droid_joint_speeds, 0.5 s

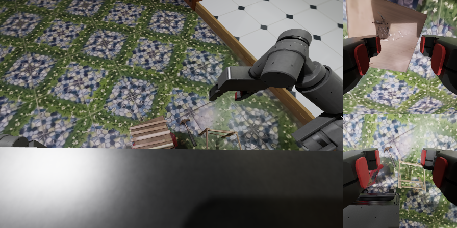R joints 146 -82 32 96 40 -109 -116, 560 -263 302, 28 0 -96, 0 -100 0, 106. L joints -67 -61 95 -89 -27 71 62, 232 631 -31, -12 1 -99, -93 -36 11, 106. Torso joints 435. Base. Camera 137 -2 984, 43 0 -90, 1 -100 1

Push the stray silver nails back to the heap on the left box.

[0.00, 0.00, 0.00, 0.00, 0.00, 0.00, 0.00, 0.00, -0.23, -0.09, 0.12, -0.10, -0.05, 0.19, -0.12, 0.01, 0.000, 0.000, 0.000, 0.000]
